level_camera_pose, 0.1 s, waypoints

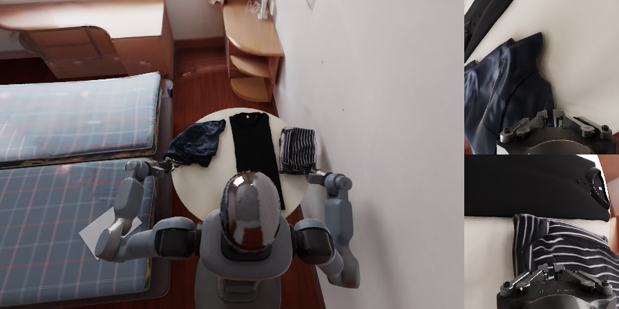R 365 1172 576, -28 71 65, 11 -64 76, 8. L -303 1241 626, 50 72 48, -19 64 -75, 10. Camera 1257, 0 88 48, 100 0 0
R591793394472571565511436576008 L424810407550572548481564425010

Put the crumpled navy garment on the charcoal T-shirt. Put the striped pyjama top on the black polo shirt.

R592794394472572564511436576000 L425809407551571549481565426000
